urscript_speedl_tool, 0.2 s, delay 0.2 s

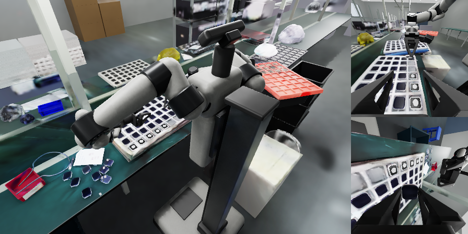R -48 621 826, -55 66 -50, -50 -75 -44, 37. L -160 583 737, 72 15 68, 69 0 -73, 67. Camera 791, 0 64 77, 100 0 0

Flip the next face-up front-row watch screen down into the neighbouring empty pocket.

speedl(in_tool([-0.013, 0.082, 0.050, -0.73, 0.04, -0.03]), a=5) # right
rq_move(255) # right
speedl(in_tool([0.005, 0.003, 0.033, -0.03, 0.23, 0.00]), a=5) # left
rq_move(61) # left
